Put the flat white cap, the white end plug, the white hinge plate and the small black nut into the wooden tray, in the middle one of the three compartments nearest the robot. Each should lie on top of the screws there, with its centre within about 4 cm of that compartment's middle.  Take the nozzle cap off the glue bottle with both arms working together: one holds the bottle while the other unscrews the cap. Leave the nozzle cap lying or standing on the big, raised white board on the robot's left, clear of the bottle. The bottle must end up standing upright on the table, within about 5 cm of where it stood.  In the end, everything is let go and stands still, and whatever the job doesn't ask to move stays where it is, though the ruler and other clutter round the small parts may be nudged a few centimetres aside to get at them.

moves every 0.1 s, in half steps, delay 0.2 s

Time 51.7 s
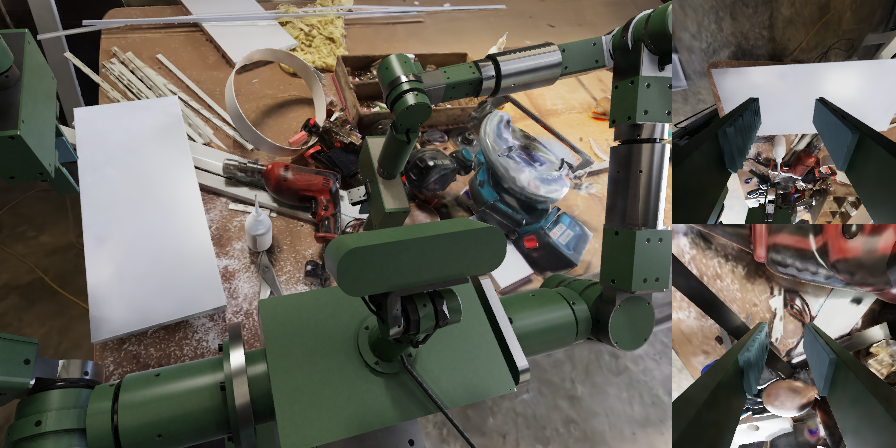C559 R539666353500600500483500598031e616573378 L426618333500600501471499596047e381557264 E500548

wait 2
R505506503
R511514507
R507522504
R501526502
R500528500
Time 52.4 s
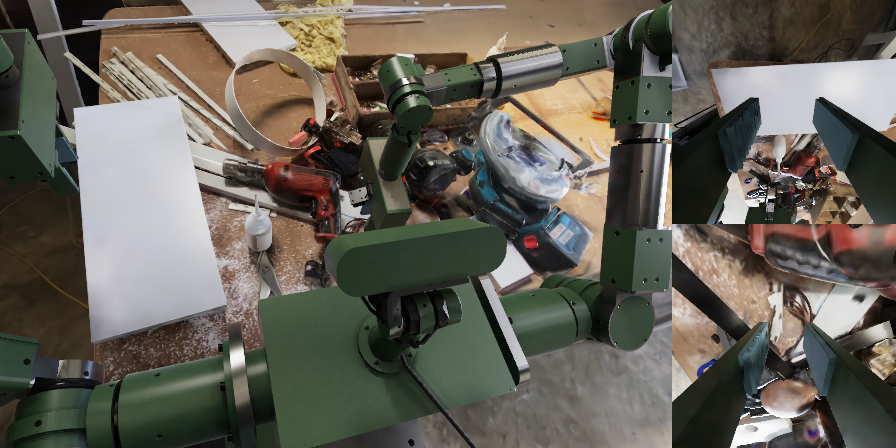C559 R540667354500600501482499598031e616574378 L426618333500600501471499596047e381557264 E500548

R500528500
R500528500
R500520500
R508512492
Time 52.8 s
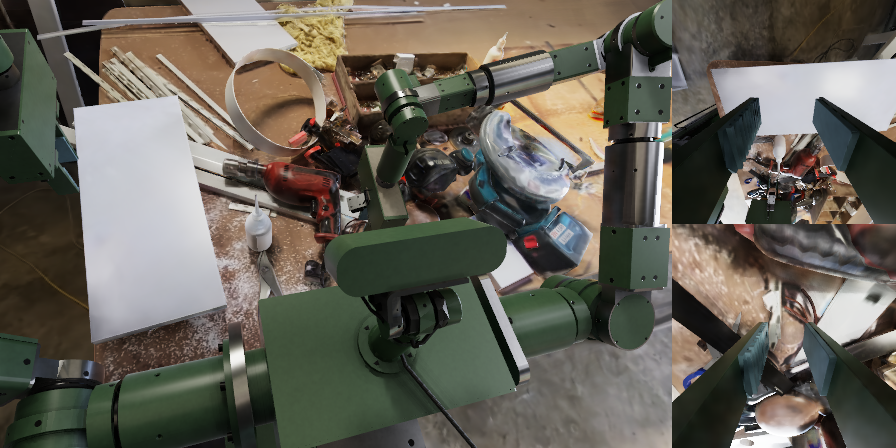C559 R540673354500600501482499598031e615576380 L426618333500600501471499596047e381557264 E500548

R516510485
R519510482
R513506489
R505512497
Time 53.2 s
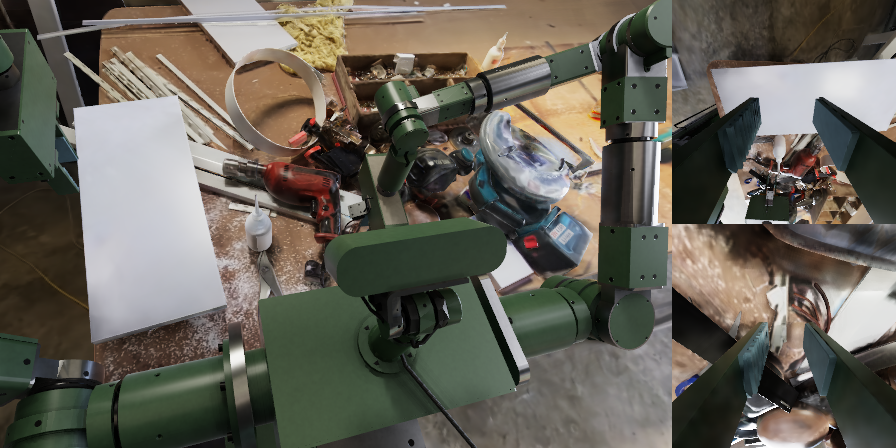C559 R542677352499600501482499598031e615577380 L426618333500600501471499596047e381557264 E500548

R500520500
R500520500
R500516500
R500512500
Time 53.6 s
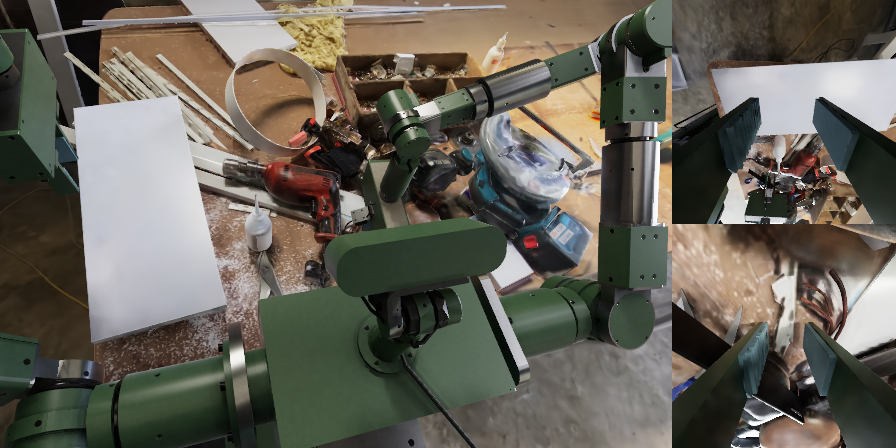C559 R543679351500600501482499598031e615577381 L426618333500600501471499596047e381557264 E500548

R500510500
R500506500500500500469
R500502500500500500469
R500498500500500500483
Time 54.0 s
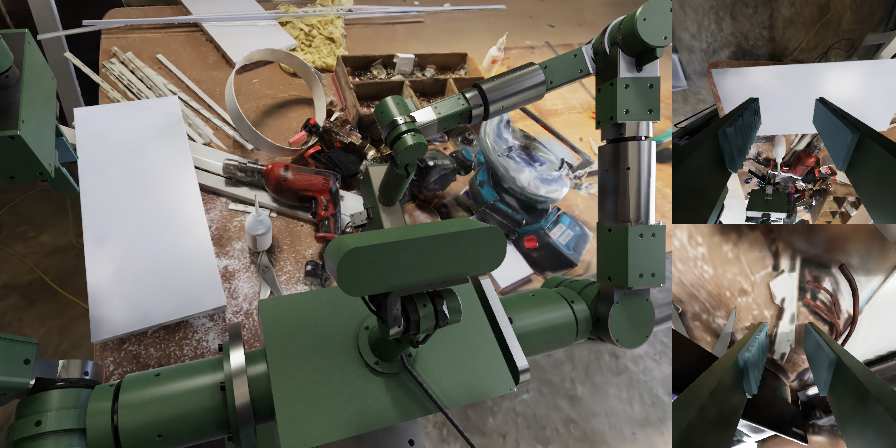C559 R543682351500600501482499598025e614578381 L426618333500600501471499596047e381557264 E500548

R500498500500500500483
R500500500500500500483
R500470500
R500438500
R500424500
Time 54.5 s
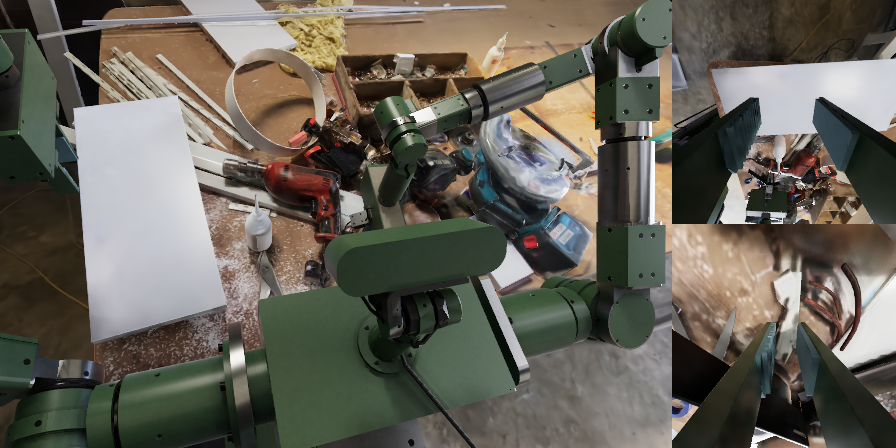C559 R543682351500600500482500598018e614578381 L426618333500600501471499596047e381557264 E500548

R500422500
R500420500
R498420500
R498420500
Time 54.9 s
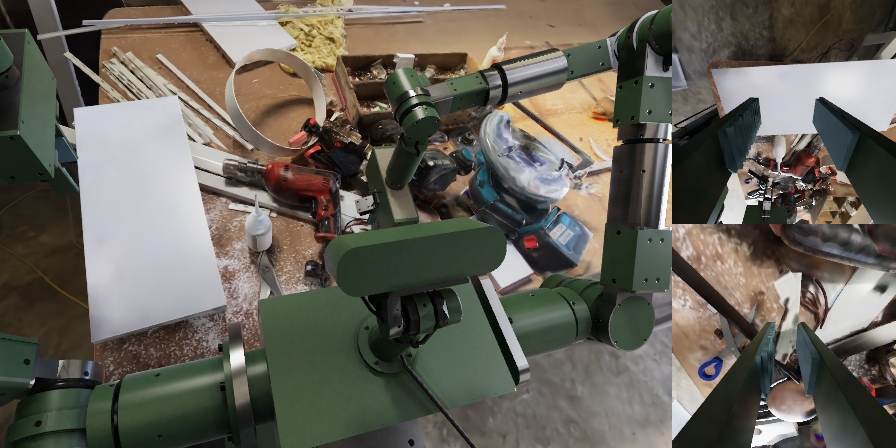C559 R543667351500600500482500598018e619573377 L426618333500600501471499596047e381557264 E500548

R500420500
R500452500
R500486500
hold
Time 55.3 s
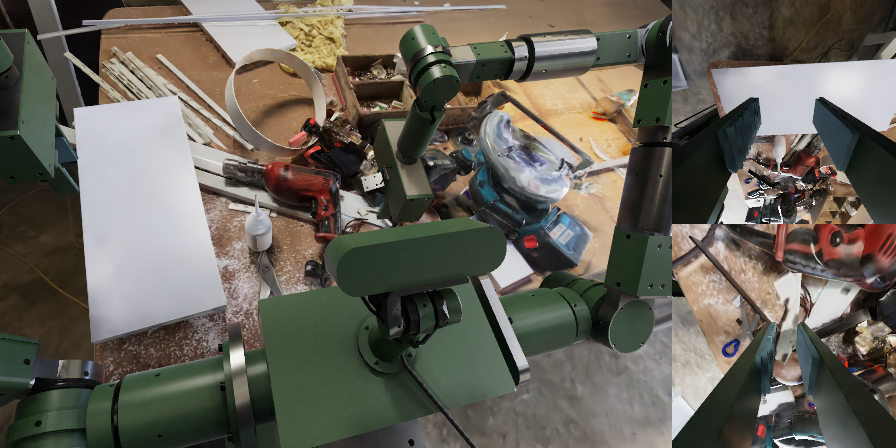C559 R543651351500600500482499598018e622568373 L426618333500600501471499596047e381557264 E500548

hold
R499498506e504502501
R490492524501498504490e507506506
R481486553501498506490e511514513
R478480581502496509490e516520518
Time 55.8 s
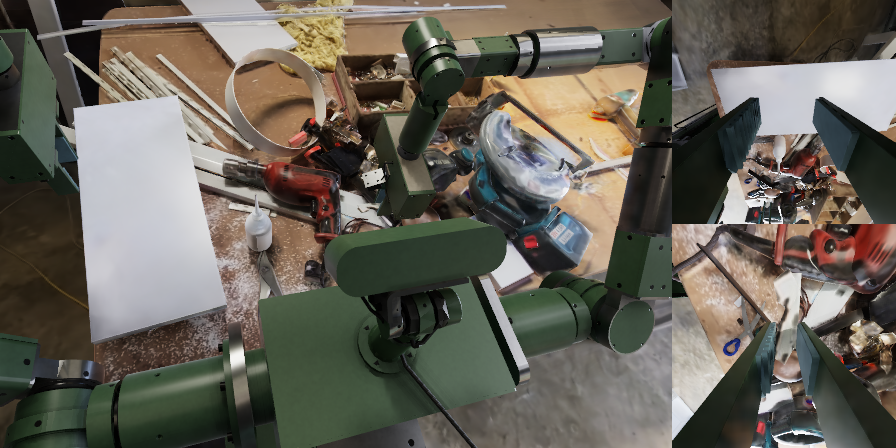C559 R542650352499600501481499598018e623568373 L426618333500600501471499596047e381557264 E500548

R480478604502496509490e519526523
R487478627502496509490e522532526
R499480646504498509490e524536529
R516486661504500507490e528540529
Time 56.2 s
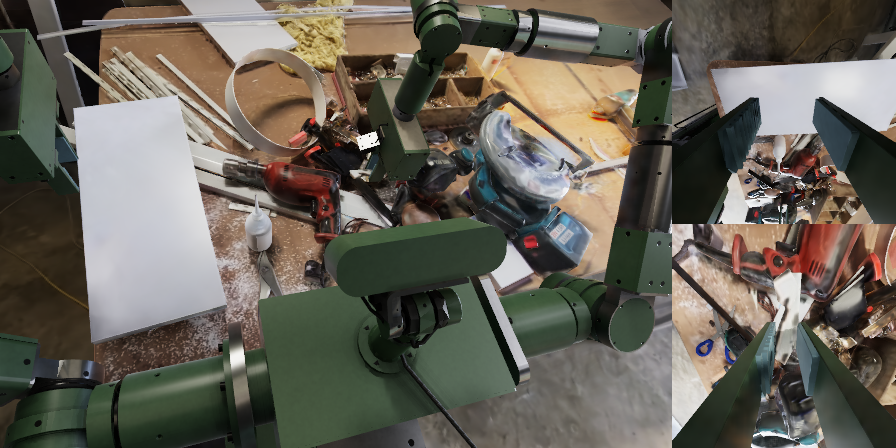C559 R538645371492600502478496597018e626572377 L426618333500600501471499596047e381557264 E500548

R537496668503500503490e526544529
R559506669e528546528
R581514664501502496490e529546526
R598524654501504494490e529546524
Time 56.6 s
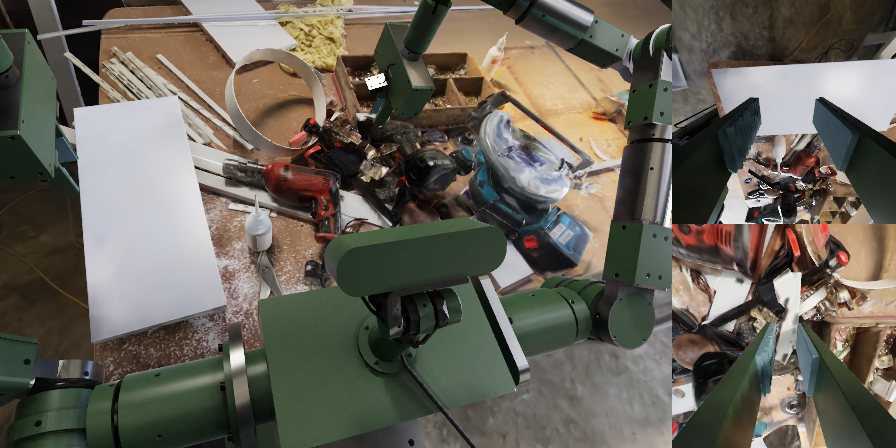C559 R543643405488599505476492597018e631581383 L426618333500600501471499596047e381557264 E500548

R610532638499504494490e530544520
R617538619496504493490e529542517
R616540599494504492490e523538514
R607538576494504492490e522532512
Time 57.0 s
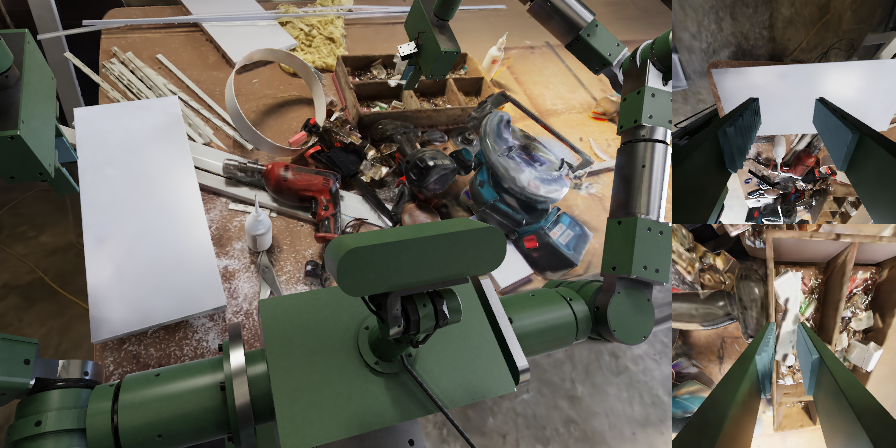C559 R564648436493600505477493597018e637590387 L426618333500600501471499596047e381557264 E500548

R591532555496504493490e518526509
R569524538495502495490e515520506
R540516520e507512504
R515506506e506504501
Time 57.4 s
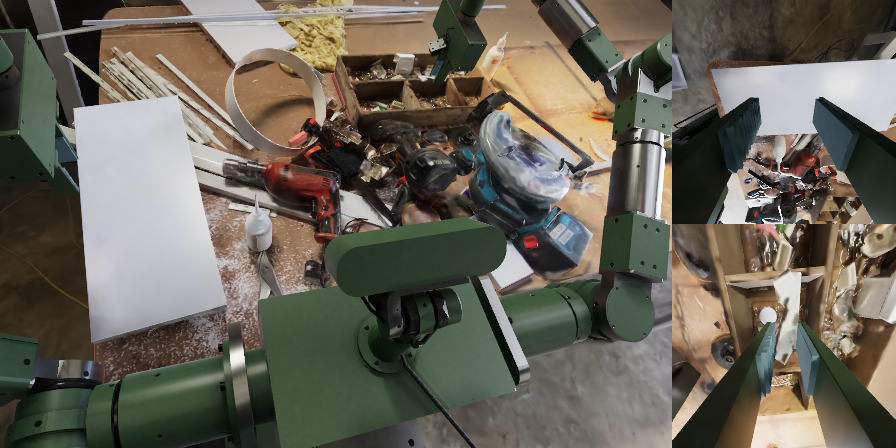C559 R585655452498600502478498598018e641596390 L426618333500600501471499596047e381557264 E500548

hold
hold
hold
hold
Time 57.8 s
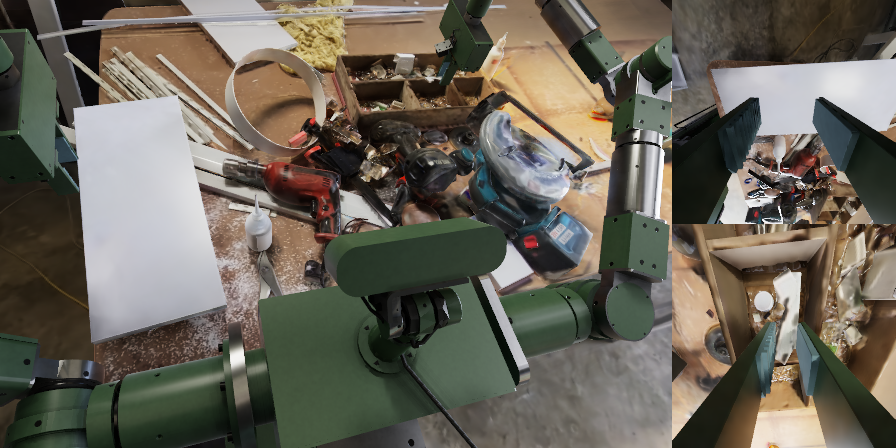C559 R589657453499600501479499598018e642598390 L426618333500600501471499596047e381557264 E500548

R502510500
R501522502
R501528502
R502518500
R502518500
R500524500
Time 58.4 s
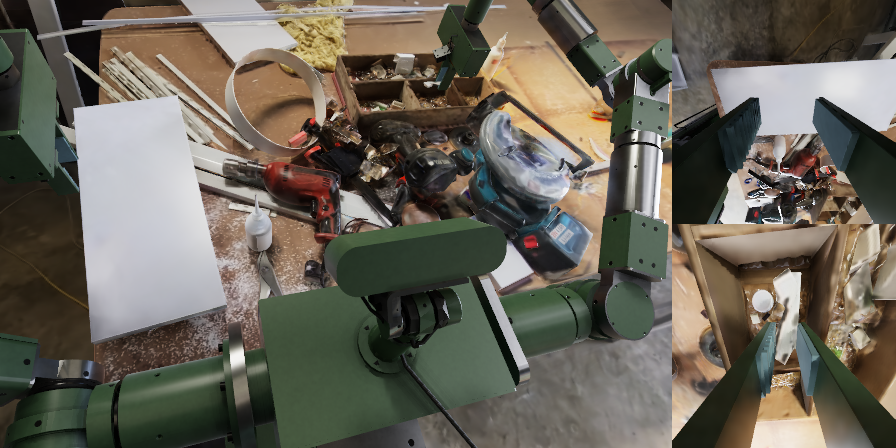C559 R589661453499600500478500598018e643600391 L426618333500600501471499596047e381557264 E500548

R500528500
R500528500
R500528500
R500528498
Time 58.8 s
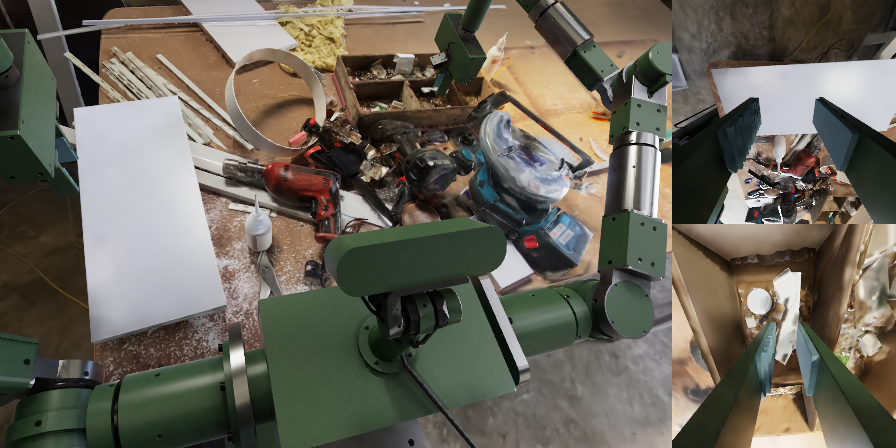C559 R589666453499600500478500598018e644602391 L426618333500600501471499596047e381557264 E500548

R502528499
R502520500
R500516500
R500516500
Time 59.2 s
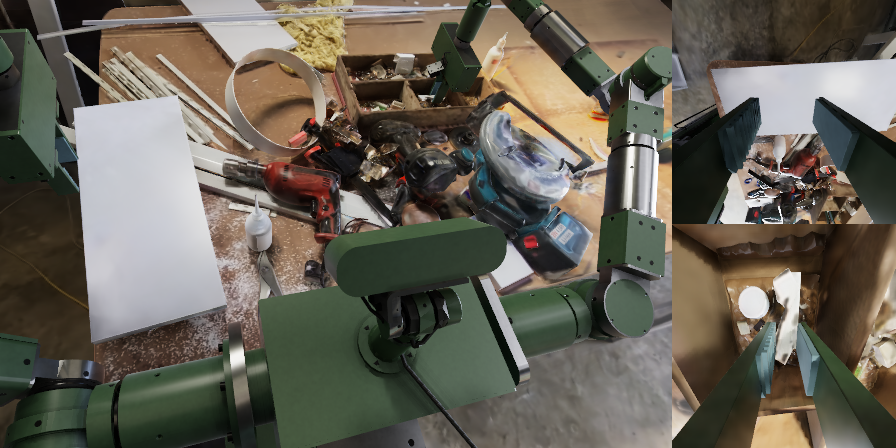C559 R589671453499600500478500598018e645604392 L426618333500600501471499596047e381557264 E500548

R500510500500500500514
R500502500500500500511
R500500500500500500505
hold
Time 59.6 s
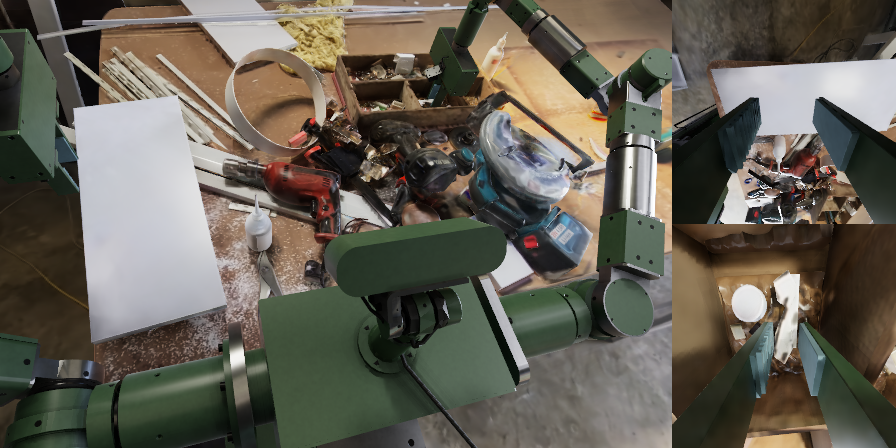C559 R589674453499600500478500598026e646606392 L426618333500600501471499596047e381557264 E500548

hold
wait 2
R500480500
R500460500
R500430500
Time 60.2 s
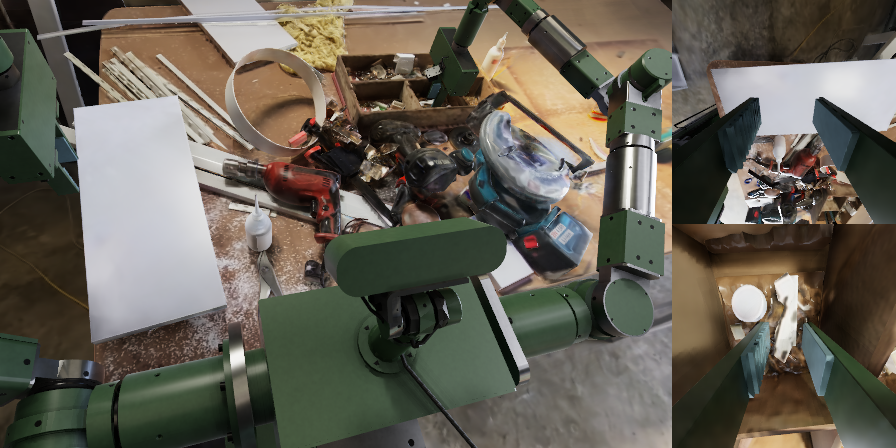C559 R589674453499600500479500598029e645605392 L426618333500600501471499596047e381557264 E500548

R498400500
R498396500500484500522
R498402501500468500522
R498406501502464500531
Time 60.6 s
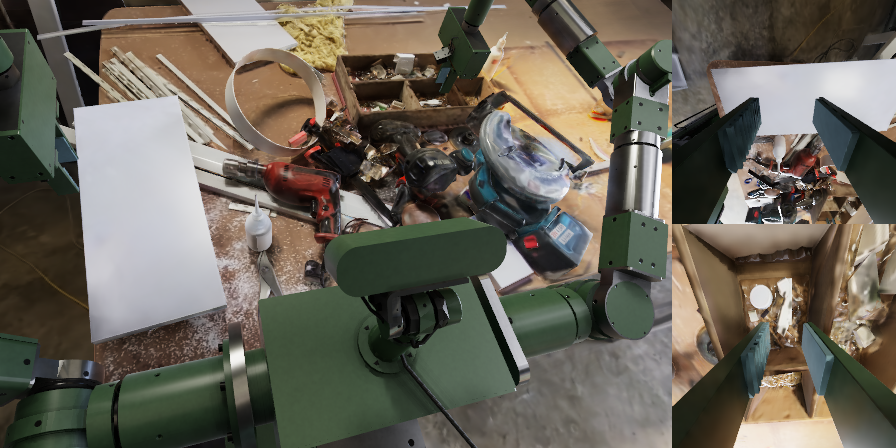C559 R590659453500600500477500597036e642599390 L426618333500600501471499596047e381557264 E500548

R496406499502464500523
R498444500500480500508
R496482499
R496498499
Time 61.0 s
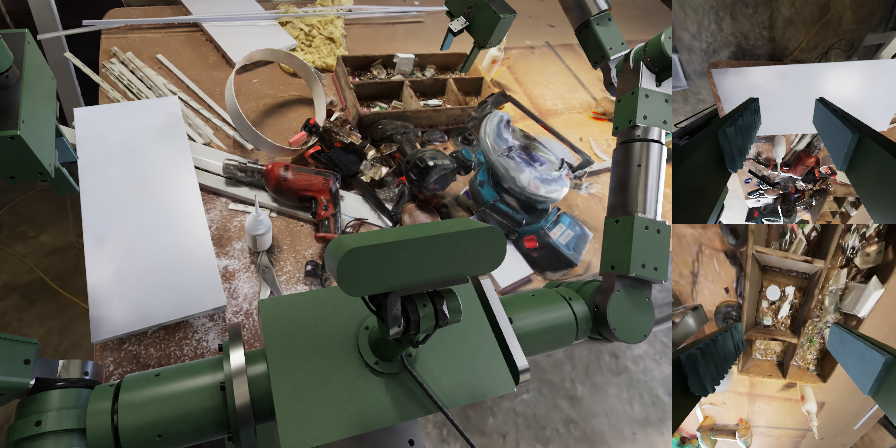C559 R590640453499600501453499589074e636591388 L426618333500600501471499596047e381557264 E500548

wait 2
R496498499502498500500e500498500
R482498500507492498500e498496500
R463496499511484497500e492492498
R445494499516476496500e488488497
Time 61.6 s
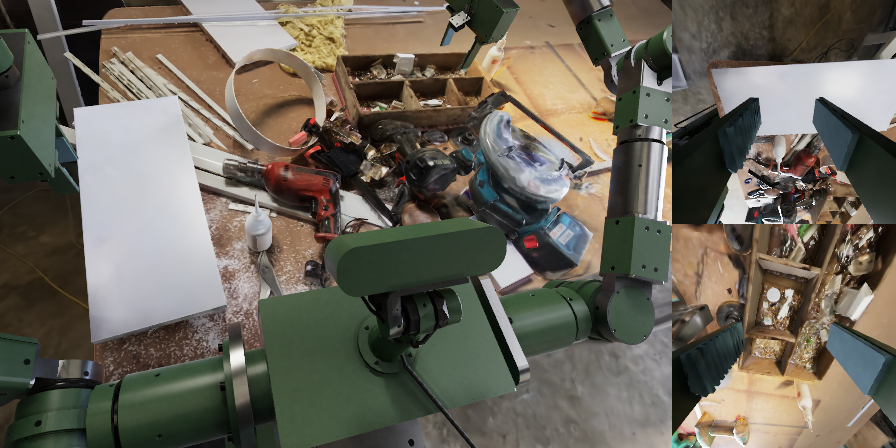C559 R589639453500600501451499587074e635590388 L426618333500600501471499596047e381557264 E500548

R425490494522468493500e487486495
R407486485529460493500e485484492
R390484477532452494500e483482492
R377482466534446494500e482480491
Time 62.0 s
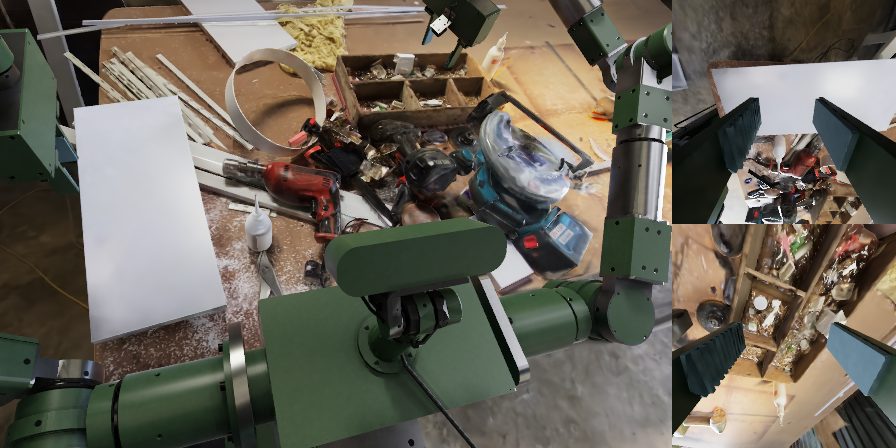C559 R576638452503599515435490576074e633588387 L426618334500600501471499596047e381557264 E500548

R366482449536442495500e478476488
R359482428538438497500e479476486
R356482409538432497500e479476486
R357486387538430497500e477476486
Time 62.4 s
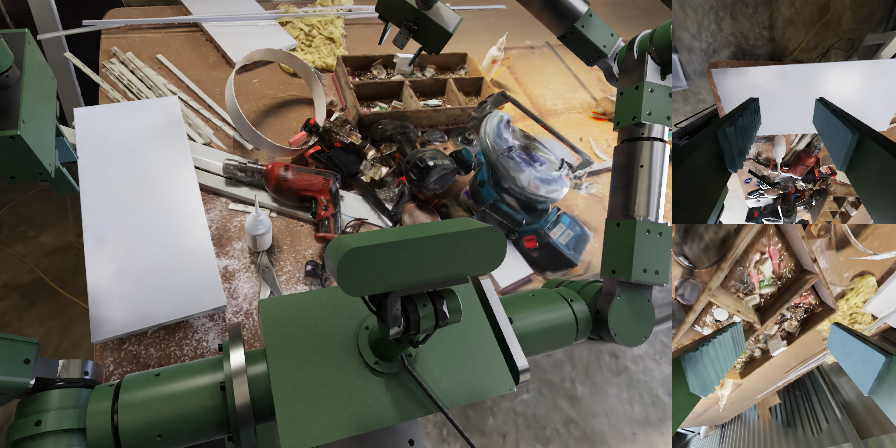C559 R549635443495591540411478539074e629584385 L426618334500600501471499596047e381557264 E500548

R365490364537428499500e477474484
R375498346535426498500e477474484
R393508332533426498500e477476484
R415516318529426499500e479478485
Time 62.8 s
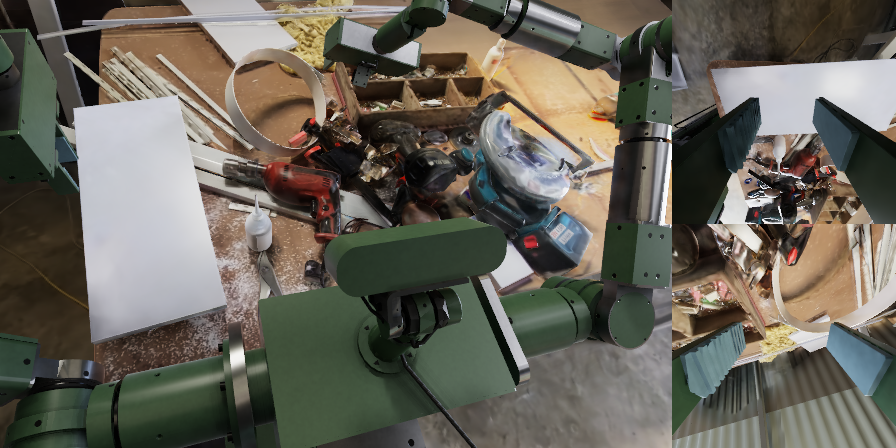C559 R520633418470578555405476482074e624579382 L426618334500600501471499596047e381557264 E500548

R438524316525428498500e482478483
R460530321523432497500e481480485
R480534330519438497500e481482485
R497536347517446496500e483484486
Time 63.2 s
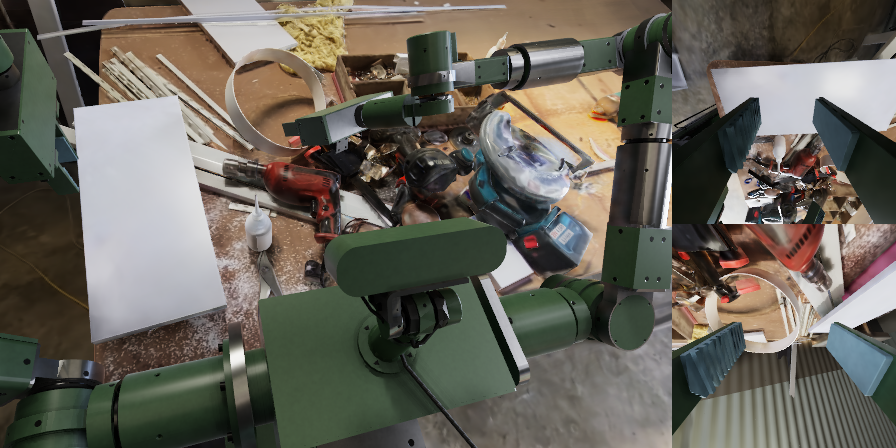C559 R503637380443567547428486432074e620574379 L426618333500600501471499596047e381557264 E500548

R508536368513454497500e484486488
R514530392509462498500e490490491
R515522423507472498500e496492493
R511512457504484499500e497494495
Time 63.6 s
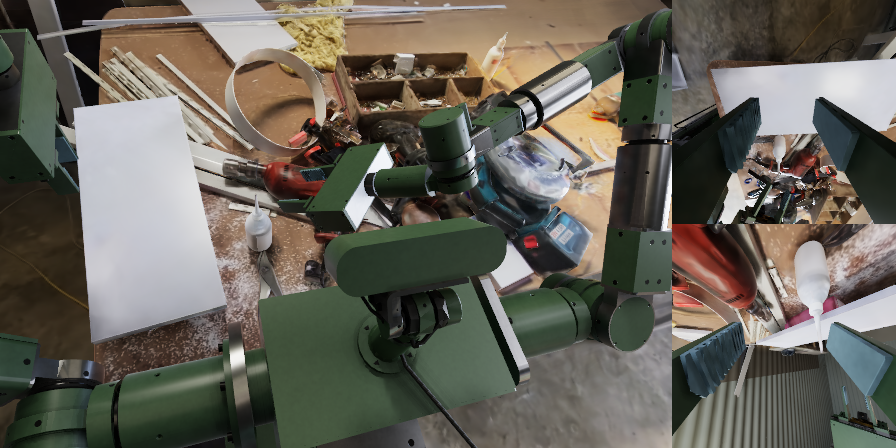C559 R502644350429564530459497409074e617572376 L426618333500600501471499596047e381557264 E500548

R504504484502494500500e499498498
hold
hold
hold
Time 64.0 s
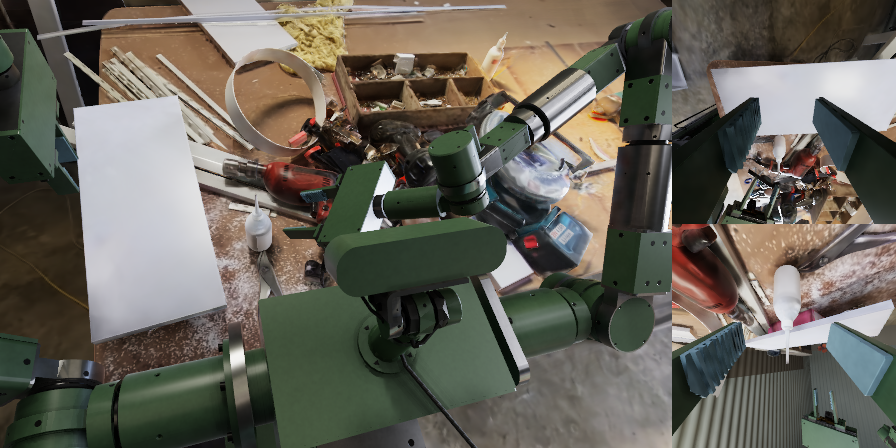C559 R504647342427564524468500405074e615571376 L426618333500600501471499596047e381557264 E500548

hold
R488514505e484508506
R458548519499502498500e447534522
R429586528e407564537
R417610521e388582536
R424608508500498500500e397582526
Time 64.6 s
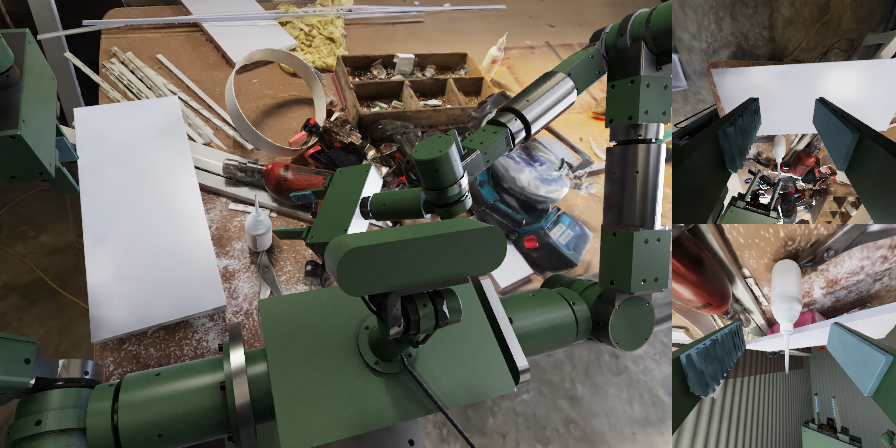C559 R497653344427564524468499405074e609575378 L426618334500600501471499596047e381557264 E500548

R451576498e431558514
R483532496e472524505
R496506499
hold
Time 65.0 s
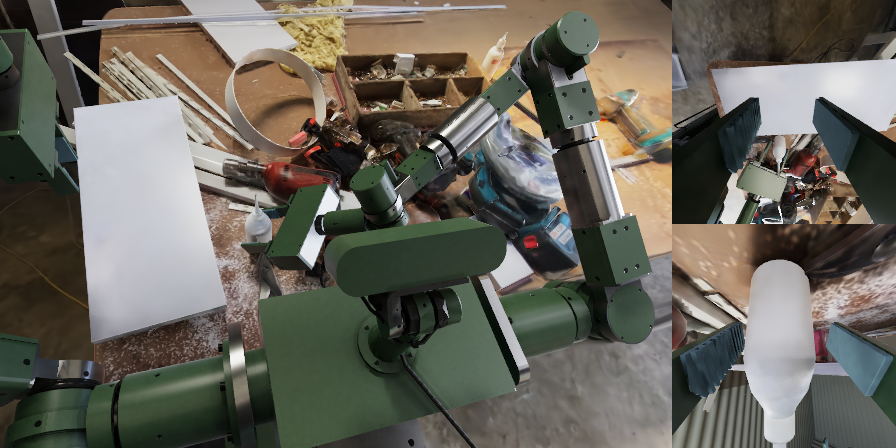C559 R485671346427564523469499405074e591589383 L426618333500600501471499596047e381557264 E500548

hold
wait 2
L511502505e509492506
L544510513500504500500e533476516
L585522523500506500500e567456529
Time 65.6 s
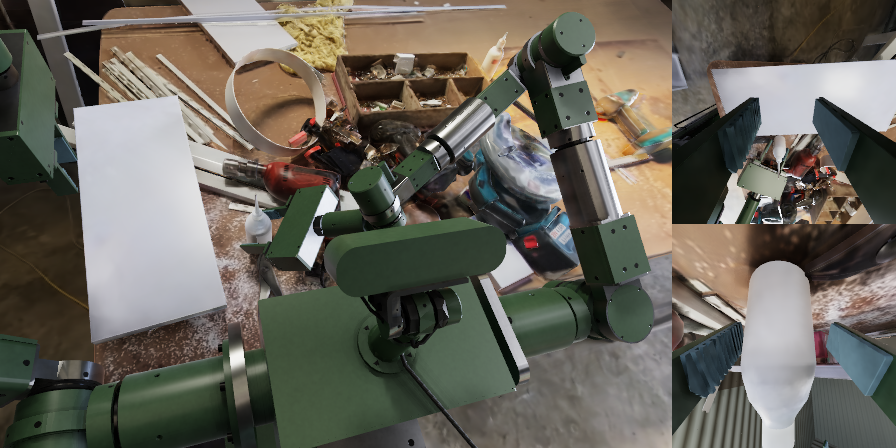C559 R484672346427564523469499405074e590589383 L426618333500600501470499595047e383556264 E500548

L618538530498506500500e599444541
L640558533498506500500e625442552
L651578532e644448557
L646594526e654460559
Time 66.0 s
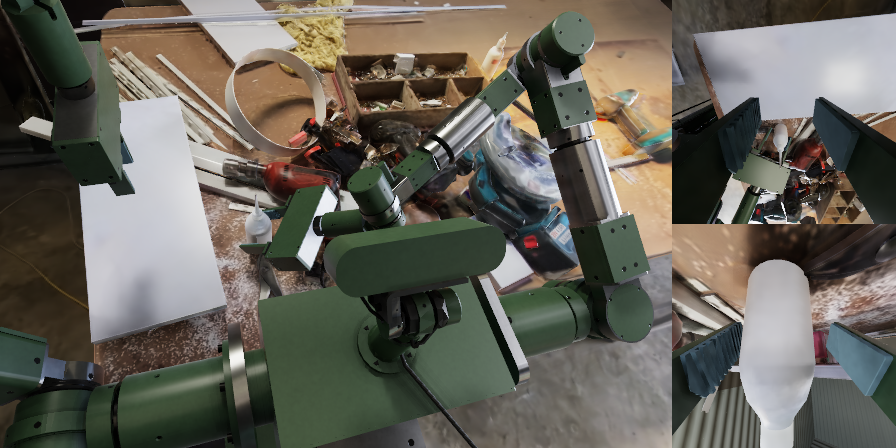C559 R484672346427564523469499405074e590589383 L446624339501600501474499596047e398549270 E500548

L633604521498498501500e657476558
L613606518498494501500e648490552
L587600514499494504500e629502545
L560580509499494504500e599506533
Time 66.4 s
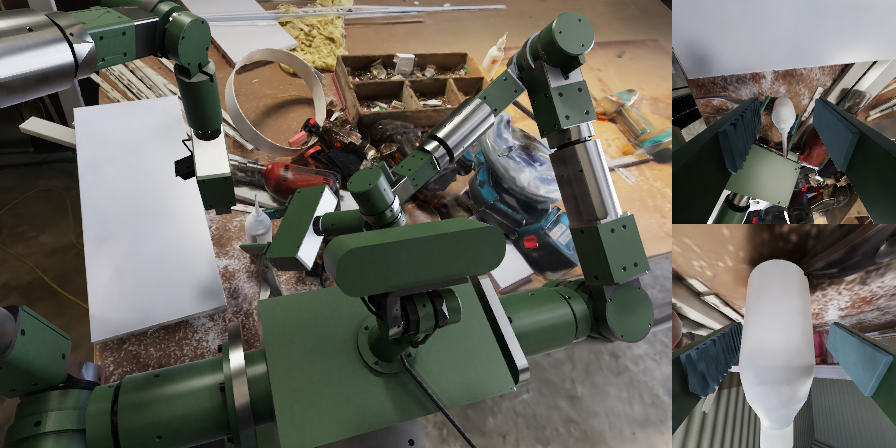C559 R484672346427564523469499405074e590589383 L476644344501600501474500596047e427541281 E500548

L532548504e560506517
L512518501e521502505
L502504500
hold
